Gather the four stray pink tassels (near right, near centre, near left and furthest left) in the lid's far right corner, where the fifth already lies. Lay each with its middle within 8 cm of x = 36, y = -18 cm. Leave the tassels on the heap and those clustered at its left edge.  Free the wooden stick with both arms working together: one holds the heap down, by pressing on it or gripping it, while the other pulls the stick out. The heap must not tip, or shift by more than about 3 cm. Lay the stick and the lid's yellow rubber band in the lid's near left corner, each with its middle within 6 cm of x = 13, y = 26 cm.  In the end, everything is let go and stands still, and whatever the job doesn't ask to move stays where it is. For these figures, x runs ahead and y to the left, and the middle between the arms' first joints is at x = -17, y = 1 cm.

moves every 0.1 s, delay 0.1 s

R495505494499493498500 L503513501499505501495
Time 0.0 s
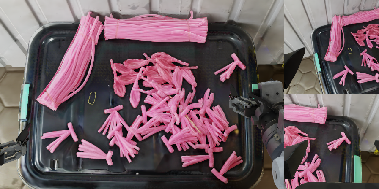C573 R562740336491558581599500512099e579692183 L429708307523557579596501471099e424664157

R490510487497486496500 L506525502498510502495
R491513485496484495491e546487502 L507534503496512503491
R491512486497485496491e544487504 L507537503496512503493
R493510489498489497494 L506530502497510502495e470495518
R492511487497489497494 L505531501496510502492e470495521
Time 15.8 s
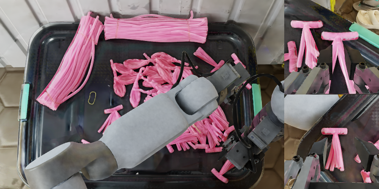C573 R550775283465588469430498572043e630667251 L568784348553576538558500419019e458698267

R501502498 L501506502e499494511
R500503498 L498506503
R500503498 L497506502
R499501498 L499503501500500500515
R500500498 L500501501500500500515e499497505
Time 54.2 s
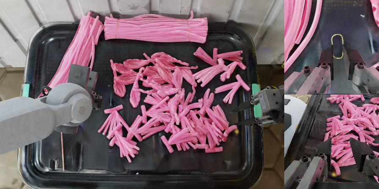C573 R551749310424564489484498599030e636659247 L461790339506594535598501481017e395664272

L499500500500500500484
L499500500500499500484
L499486500
L499471500
L502462502
L505463501
L504479500
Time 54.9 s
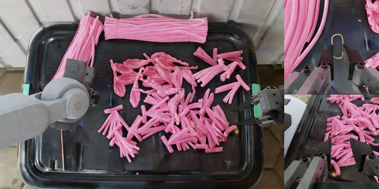C573 R551749310424564489484498599030e636659247 L460779338505594534598501482017e392660271

L504492501
L501498499
hold
hold
hold
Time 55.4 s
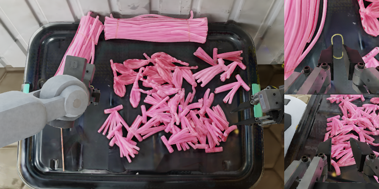C573 R551749310424564489484498599030e636659247 L461776338506594535598501482017e390658270

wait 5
L496497486
L493494472
L493497463
L496499461
L494500461
L497500476
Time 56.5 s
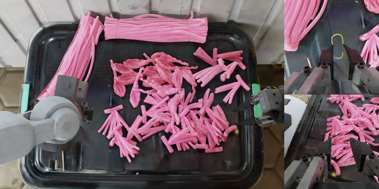C573 R551749310424564489484498599030e636659247 L457774325505593535598501482017e385655262

L497502476e493501484
L494502471e490500479
L492504460
L498501477
L498511479
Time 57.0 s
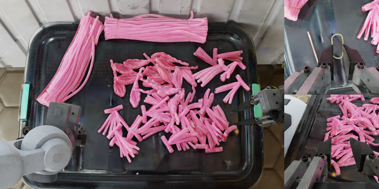C573 R551749310424564489484498599030e636659247 L454774311505594535598501482017e380654254

L496519478
L494520476
L495522488
L497527496
L498525496e506515497
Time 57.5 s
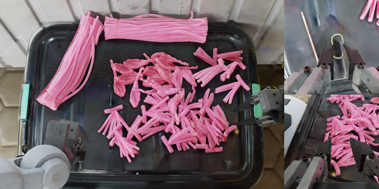C573 R551749310424564489484498599030e636659247 L453783303506593535598500482017e380656252

L498518498e504512496
L500509500500500500514
L500503500500500500514
L500501501500500500511
hold
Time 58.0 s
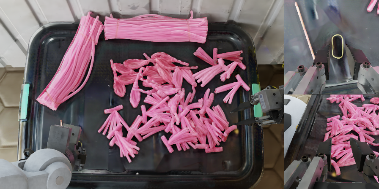C573 R551749310424564489484498599030e636659247 L452788302506594535598501482027e382660251

hold
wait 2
L500486500
L499471500
L491457500
L484452497
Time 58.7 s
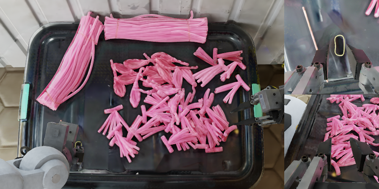C573 R551749310424564489484498599030e636659247 L450781302505594534598501482029e379655249

L474453496
L471456496e480458465
L473465496e486465468
L480473496
L492486497
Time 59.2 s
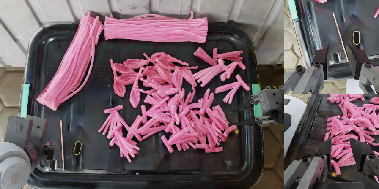C573 R551749310424564489484498599030e636659247 L436761300505594534598501482029e371637236

L498495500
L502499500
hold
hold
hold
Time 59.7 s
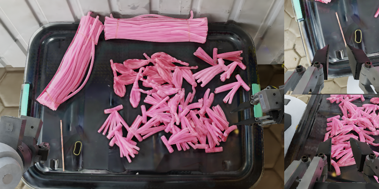C573 R551749310424564489484498599030e636659247 L435759300505594534598501482029e370633233

hold
hold
hold
hold
hold
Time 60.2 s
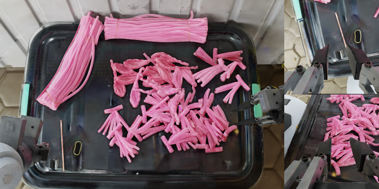C573 R551749310424564489484498599030e636659247 L435759300506594535598501482029e370633233

hold
hold
hold
hold
hold
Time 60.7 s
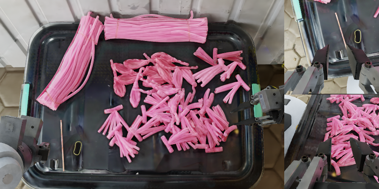C573 R551749310424564489484498599030e636659247 L435759300506594535598501482029e370633233

done
